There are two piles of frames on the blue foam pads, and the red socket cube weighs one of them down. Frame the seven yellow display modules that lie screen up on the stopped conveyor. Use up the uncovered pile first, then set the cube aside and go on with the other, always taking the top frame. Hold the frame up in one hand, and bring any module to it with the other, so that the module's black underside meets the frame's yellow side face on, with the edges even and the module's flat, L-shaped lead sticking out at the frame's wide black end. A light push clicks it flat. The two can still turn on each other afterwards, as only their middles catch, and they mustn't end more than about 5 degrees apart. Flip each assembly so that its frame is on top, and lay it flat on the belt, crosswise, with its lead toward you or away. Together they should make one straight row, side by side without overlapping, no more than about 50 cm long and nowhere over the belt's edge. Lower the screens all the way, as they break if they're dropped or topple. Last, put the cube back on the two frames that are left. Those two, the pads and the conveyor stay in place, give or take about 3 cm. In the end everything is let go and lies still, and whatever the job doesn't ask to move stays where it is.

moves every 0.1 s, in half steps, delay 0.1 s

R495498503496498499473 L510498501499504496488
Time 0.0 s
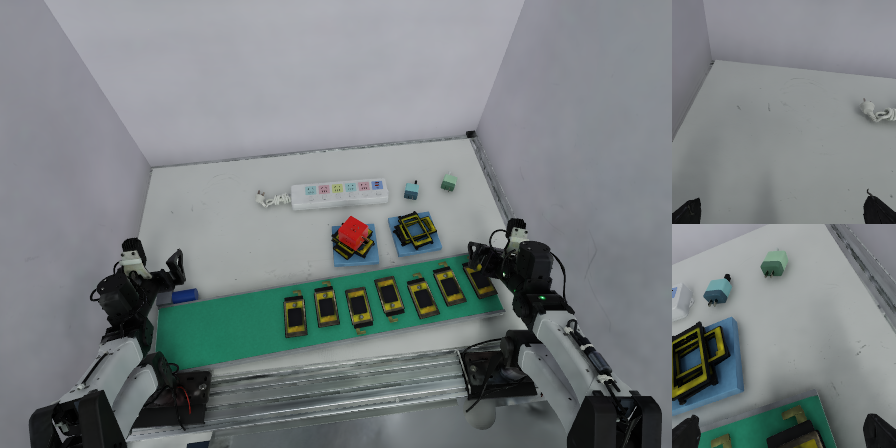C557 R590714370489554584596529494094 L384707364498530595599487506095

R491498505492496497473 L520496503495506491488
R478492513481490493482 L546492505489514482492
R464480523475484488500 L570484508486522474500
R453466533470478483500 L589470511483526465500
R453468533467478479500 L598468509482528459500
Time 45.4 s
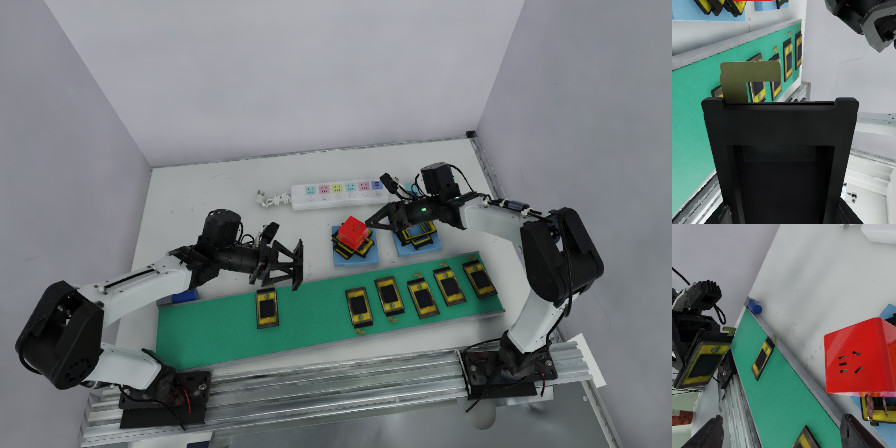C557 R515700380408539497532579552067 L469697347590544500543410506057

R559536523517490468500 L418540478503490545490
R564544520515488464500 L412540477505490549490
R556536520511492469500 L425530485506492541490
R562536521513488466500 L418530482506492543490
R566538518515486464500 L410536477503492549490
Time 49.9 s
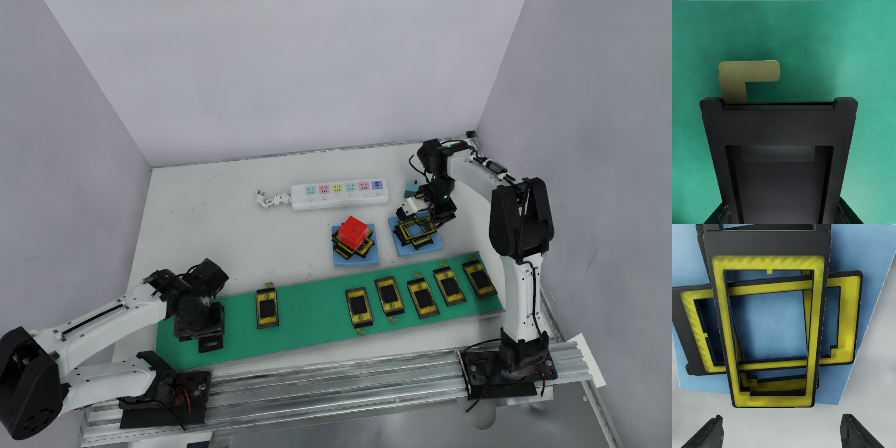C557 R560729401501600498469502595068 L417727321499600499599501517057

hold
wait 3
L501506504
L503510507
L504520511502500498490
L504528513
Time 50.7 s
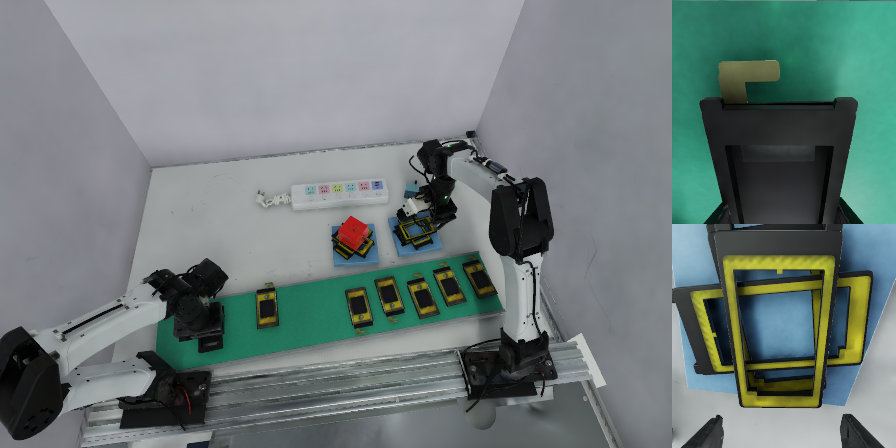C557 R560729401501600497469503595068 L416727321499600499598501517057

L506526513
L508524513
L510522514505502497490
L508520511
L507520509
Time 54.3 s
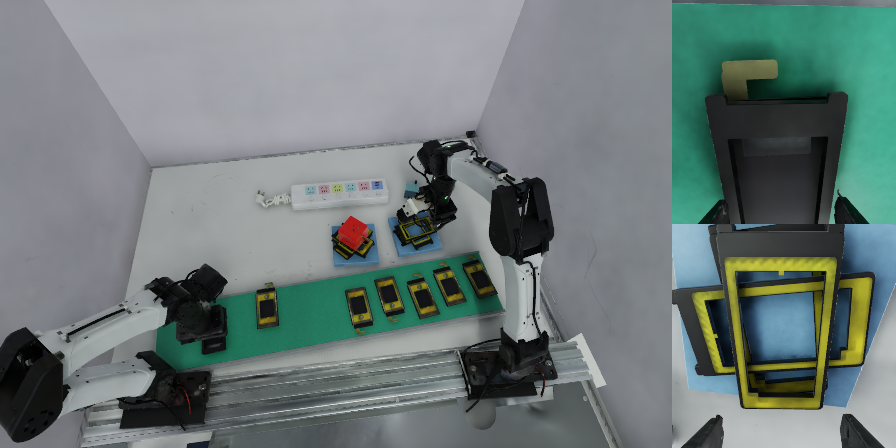C557 R560729400501600497469503595068 L417731322504600505598496518061

L498458498513500492500
L499460494502500498514
L503454496498500502514
L532448517498502502510
L554450532496502501500
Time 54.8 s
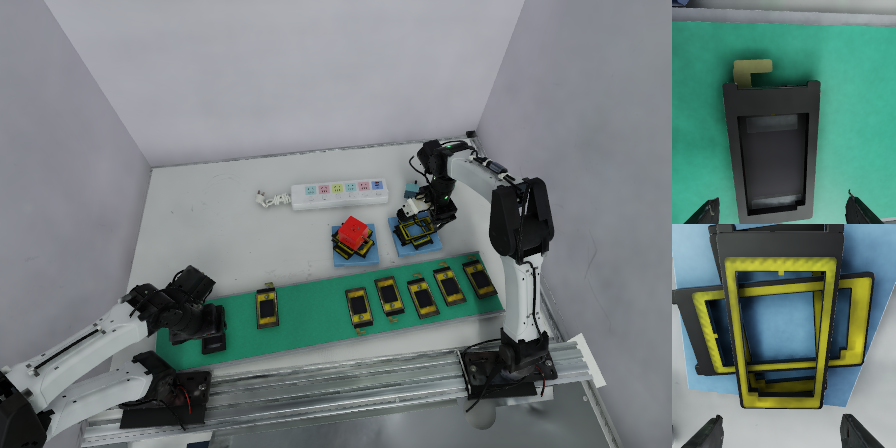C557 R560729400501600497469503595068 L417724322509599513598489518074

L550466528
L560488531493500503500
L566498532496500501500
L586494545500500498500
L578494546
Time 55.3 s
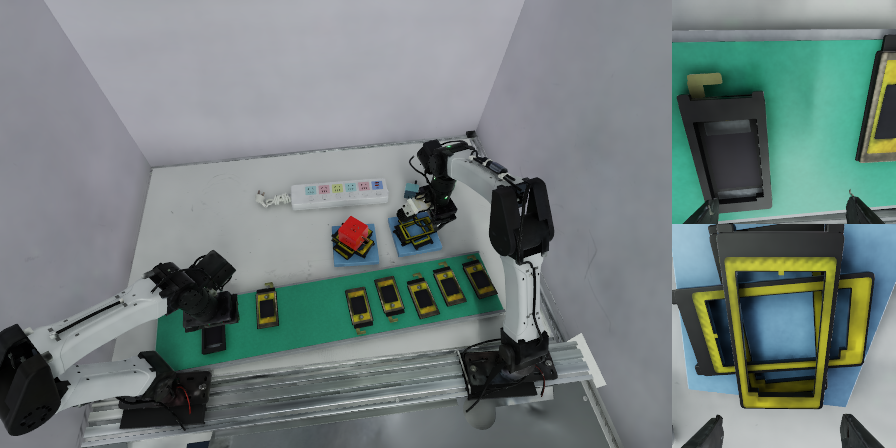C557 R560729400501600497469503595068 L427721328505600506599494515075

L574502545505498495500
L565508540505498495500
L563512538503498496500
L559512535
L554506530505500495500
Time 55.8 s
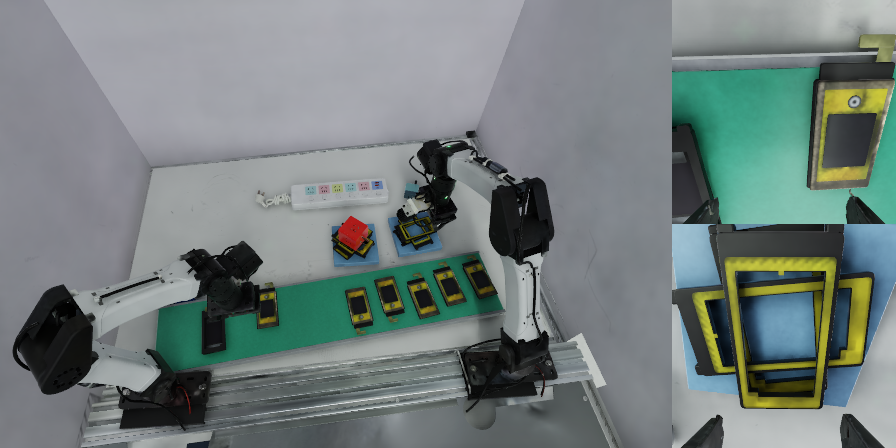C557 R560729400501600497469503595068 L436724333504600504599495515075

L547502525505500495500
L541500522505500495500
L537502520
L536502517
L536502515
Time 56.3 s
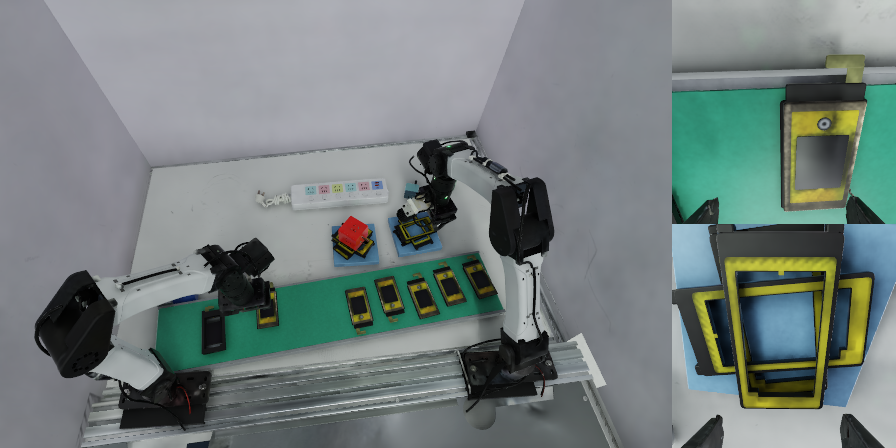C557 R560729400501600497469503595068 L441726336504600504599495515075

L536502515503500496500
L532500515
L528498512
L523496509
L519494507
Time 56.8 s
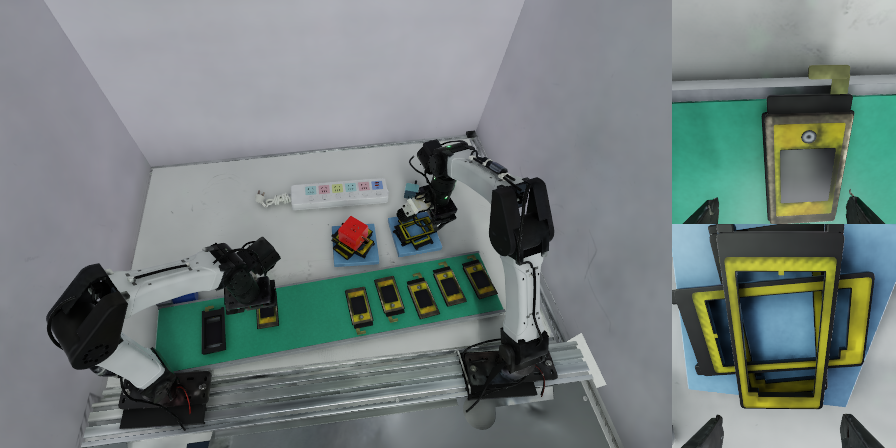C557 R560729400501600497469503595068 L443727338504600504599496516075

L519494507
L519494505
L519494505
L518494505
L511496506
L504498503
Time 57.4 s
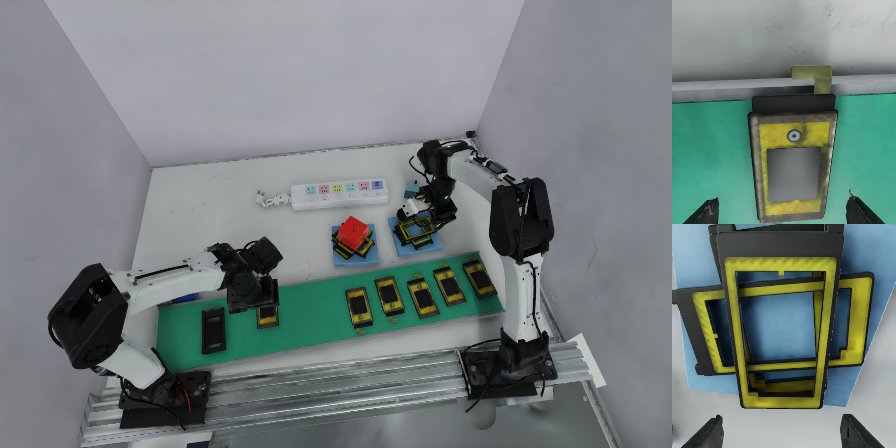C557 R560729400501600497469503595068 L446727338506600505599494515075

hold
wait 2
L500504500
L502506500498502502500
L506514503495502503500
L509520505495502505500
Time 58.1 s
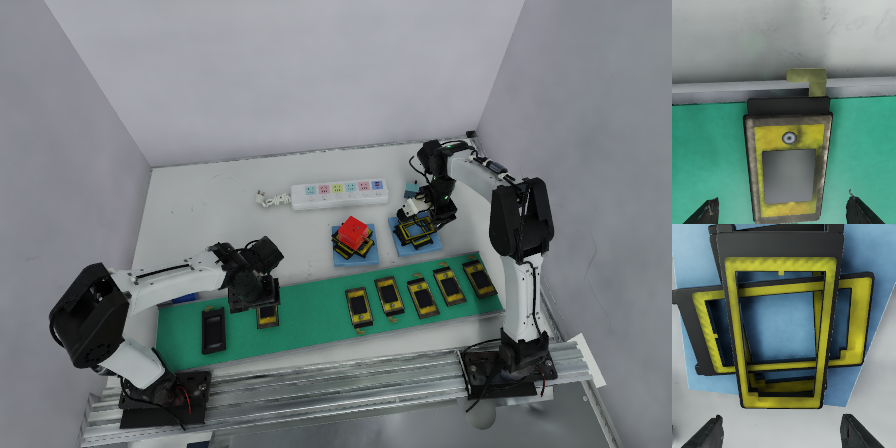C557 R560729400501600497469503595068 L446727339505600505599494516075

L509524505493502507500
L507522505495502507500
L506518503495502505500
L504516503495502505500
L502516500495500505500
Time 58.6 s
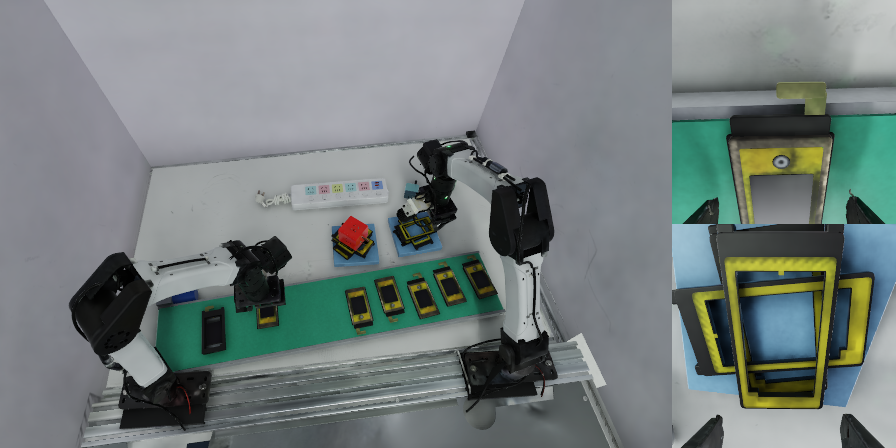C557 R560729400501600497469503595068 L447732340501600501599499515075

L500516500495500505500
L498514498495500505500
L498512498
L498506498
L498504498
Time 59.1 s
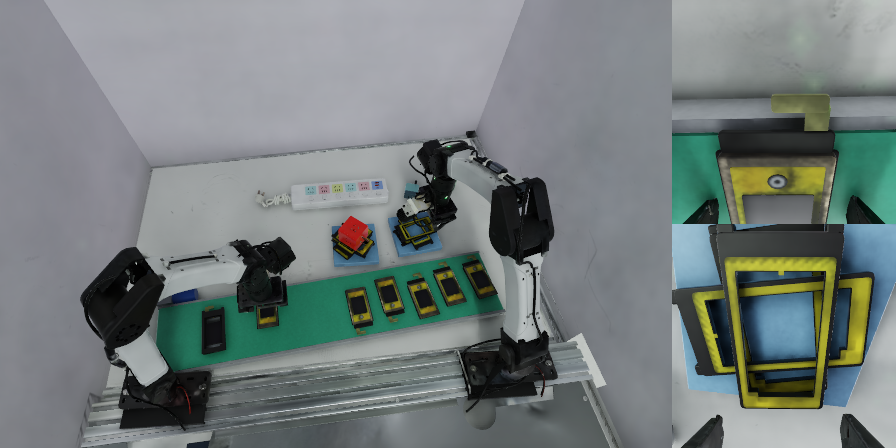C557 R560729400501600497469503595068 L448734340499600499599501515075

L496504497
L497504495
L497504495
L497504495
L496504497
L496504497
L497504495
L496504497
L496502497
L496502497
L496502497
R500506500 L498502498498502502464
R500512500 L498502498500502502464
R500524500 L496502497500502502477
R500532500 L494502497500500502486
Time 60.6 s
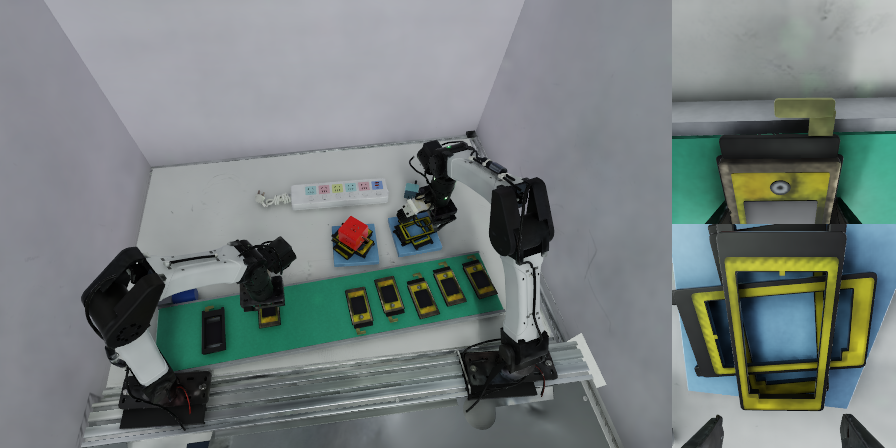C557 R560729400501600497469503595068 L449734340500600499599500515055

R500536502 L494496497500500502486
R499536504 L494492497502500500486
R499532504 L494480497504500499490
R499528504 L494466497507500495490
R500526502 L494452497507500495490
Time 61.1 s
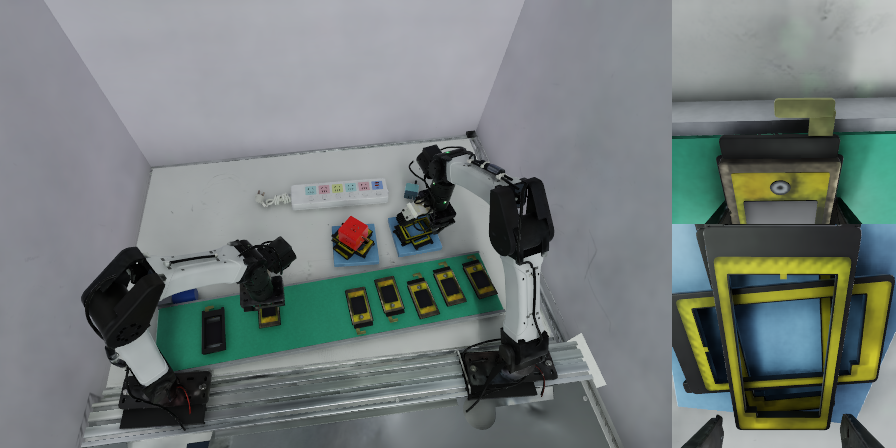C557 R560733400500600498469502595068 L449734340500600499599500515055

R500520502 L494440497507500495490
R500520500 L509436497505500497490
R500520498 L522438499
R501520496 L556446502
R501520496 L577458499502498498490
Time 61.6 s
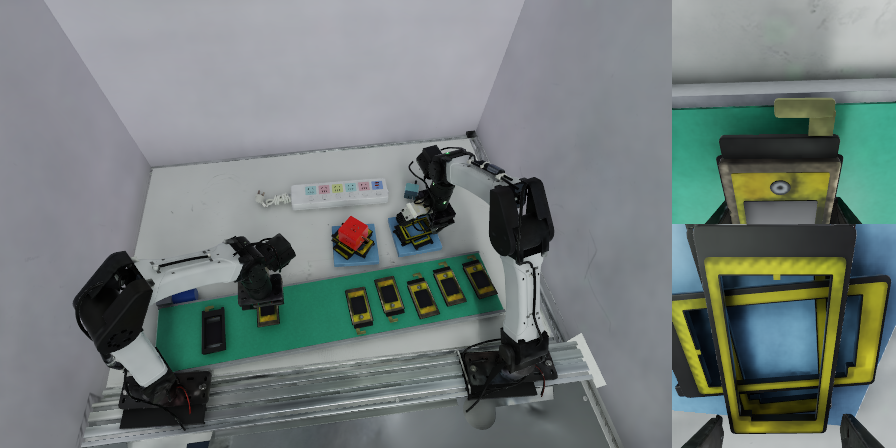C557 R560733401500600499469501595068 L450728340501600499599499514055

R501518496 L571474496
R501514496 L572486493497494504490
R502508498 L570488492497490504490
L578484493500490502490
L584488494503492496490
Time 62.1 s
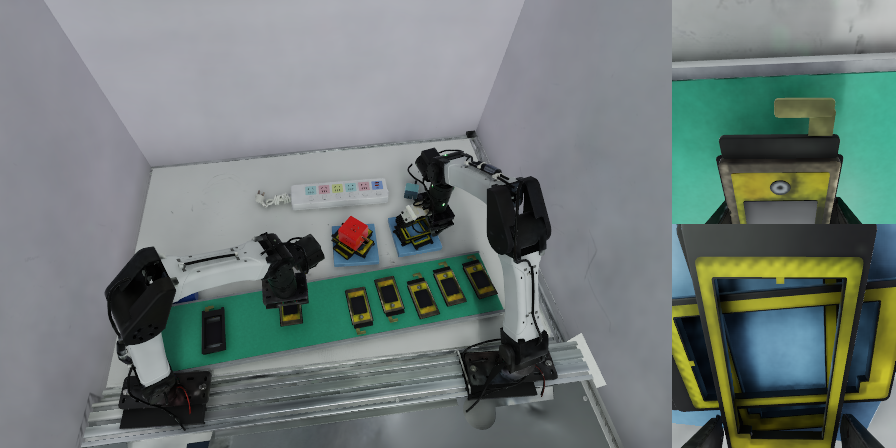C557 R560736400501600497469503595068 L466726339500600499599500513055

L576492491503492494490
L551492496503492494490
L538496500505492493490
L530502502506492489490
L527508506505494491490
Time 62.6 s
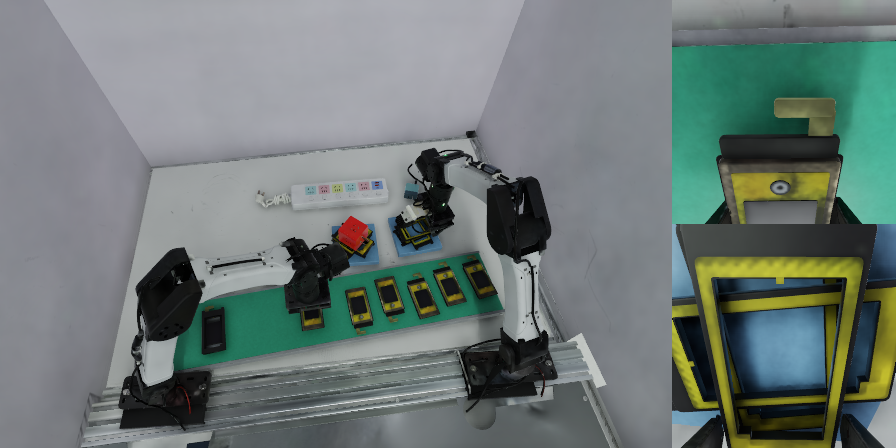C557 R560736400501600497469503595068 L477728336500600499599500516055

L523516507503496494490
L514524504500498500490
L507522505500498502490
L509508505
L511500506
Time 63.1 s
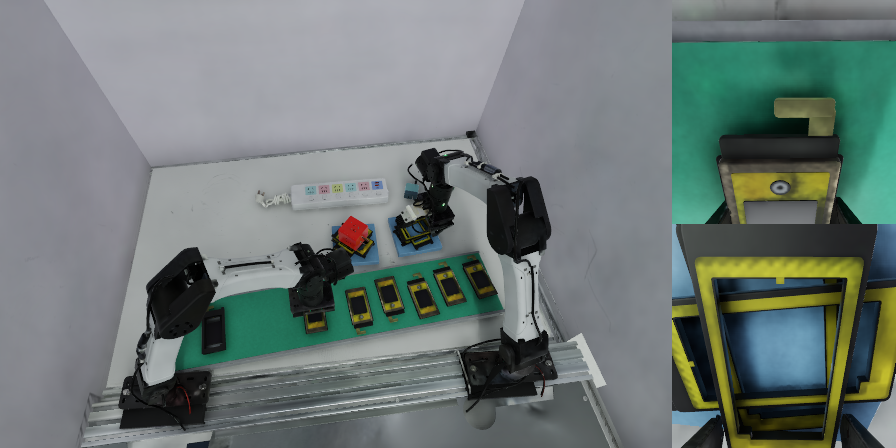C557 R560736400501600497469503595068 L478734336498600498599502517055

L513498508503498496490
L511500508
L509504505500498500490
L507510505
L507512505
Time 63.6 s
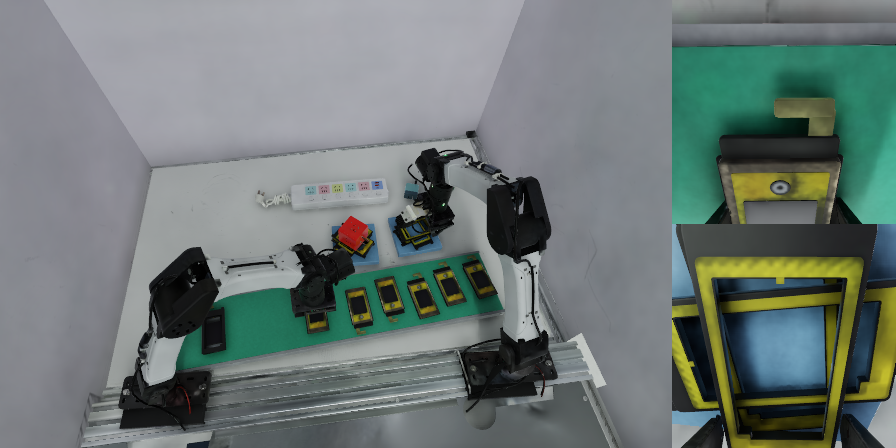C557 R560736400501600497469503595068 L480734337499600498599501517055

L504514503500498502490
L502514502
L500514502
L500514502
L500514500
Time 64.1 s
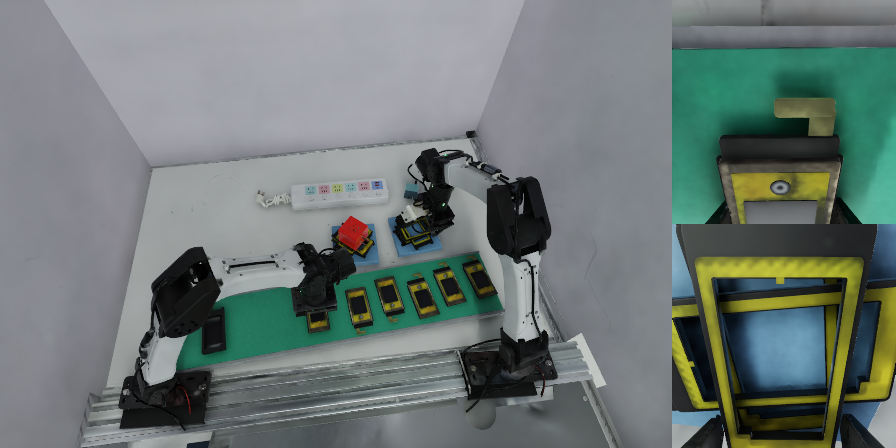C557 R560736400501600497469503595068 L480734337499600498599501517055

L500514502
L500514502
L500514502
L500514500
L500514500
L500514502
L500514502
L500514502
L500514500
R500498500500502498474 L500508500
R500498500500502498474 L500500500500500500490
R500498500500502500482 L500500500500500500514
R498498502500502500486 L500502500500500500512
R498498502502502500486 L500502500500500500511
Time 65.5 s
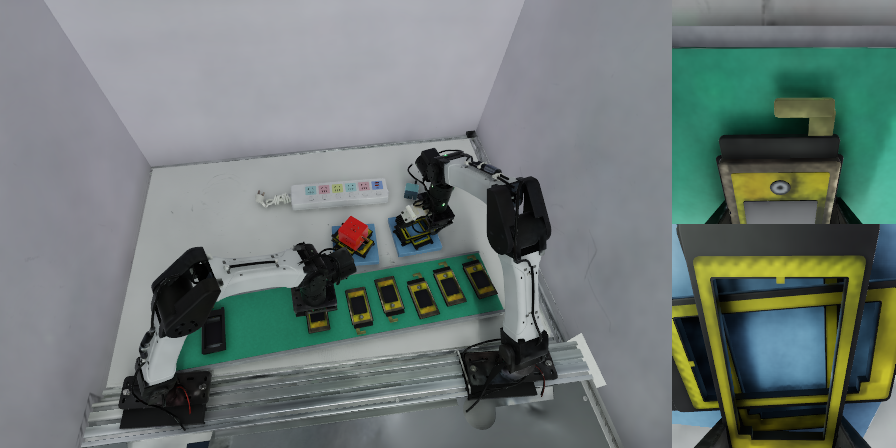C557 R560736400501600497469503595057 L480734337499600498599502517066

R500498502502502500486
hold
hold
R500494500 L502496500
R500488500 L502492500503500496500
R500476500504500501490 L502480500
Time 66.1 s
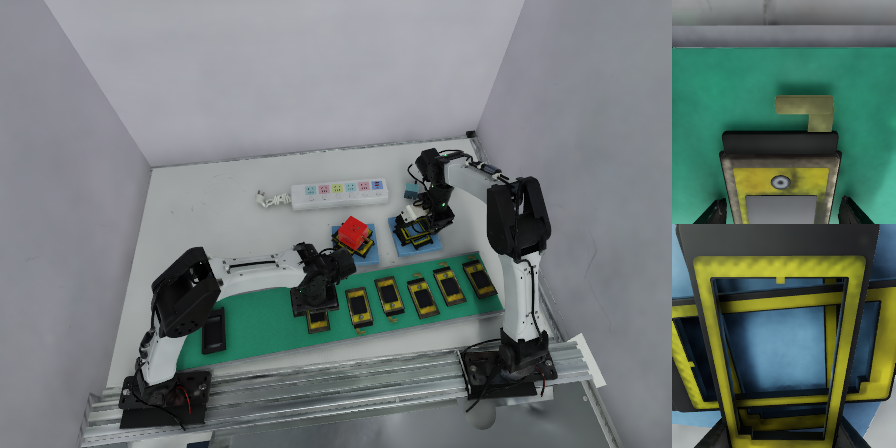C557 R560736400501600497470503595057 L480734337499600498599502517066

R500462502508500501490 L502468500503500494500
R500448502508500501490 L502454500503500492500
R500434502508500501490 L502442500505500493500
R496430497506504503490 L503428505506500489500
R493428495503508507490 L505416507506500485500
R479430491502520514490 L506406517508500471517
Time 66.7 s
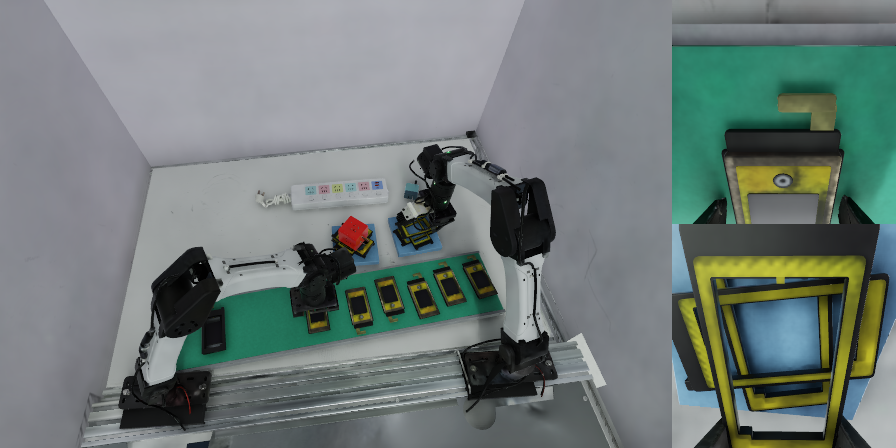C557 R560731400500600499471501596057 L479733337498600498599502517066

R464432485501530522490 L508400527508500459517
R451436477498540530490 L507404535510502447511
R442440471495544536490 L504412543511502441500
R437448464490546539490 L509420548513504437500
R432456457486546540490 L517418549514506433500
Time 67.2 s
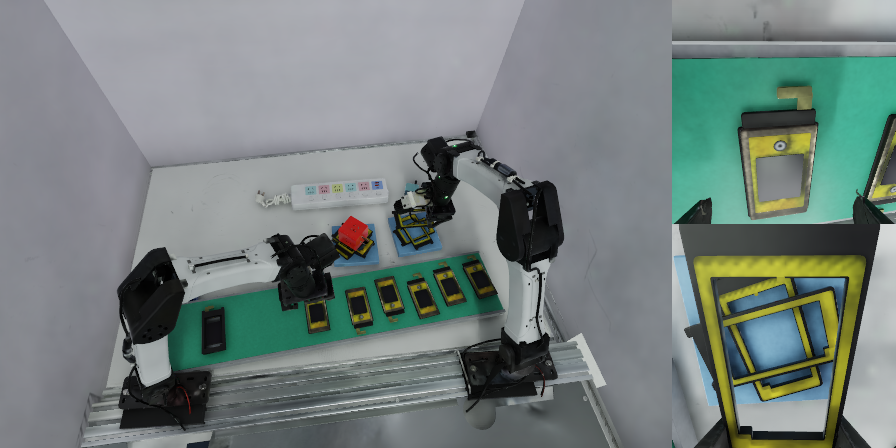C557 R556722398488599500493499600057 L477723340520598501596481519082

R430458457486546542490 L525414550517508430500
R427458461485544544490 L527410551519510428500
R424454466485544546490 L527408549521510426500
R423450472485542548490 L527404549521510426500
R423450474484542550490 L527402549521510424500
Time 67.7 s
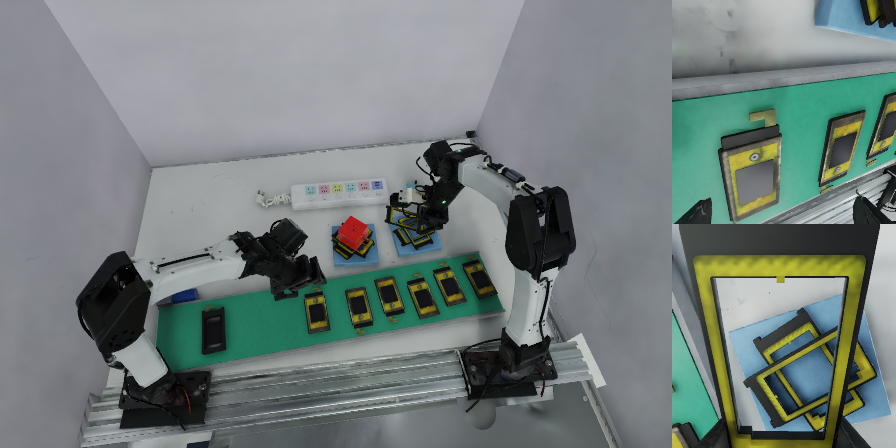C557 R548719391470595496518510598057 L477718347547588504586453519082

R421450472482540550490 L527396551523510425500
R421448472482538552490 L525394548525510425500
R419446474482536552490 L525388546528510423500
R421446476480534554490 L523384546528510423500
R421444476478532553490 L521380548528508423500
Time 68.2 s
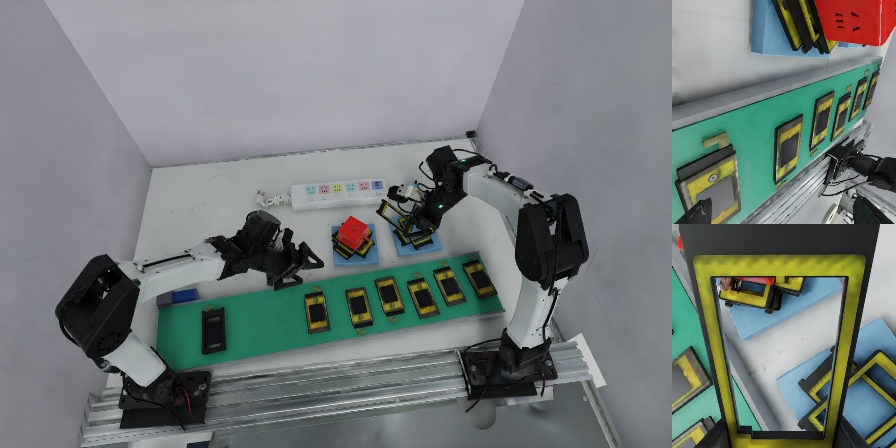C557 R539715385449586495538528588057 L477712354573567507566427517082

R420442478476530555490 L519376547528508423500
R421440476476530555490 L516376545528508423500
R421438476475528557490 L514380543528508423500
R423434476475526557490 L510388542525508425500
R422432480473524557490 L509396536524508431500
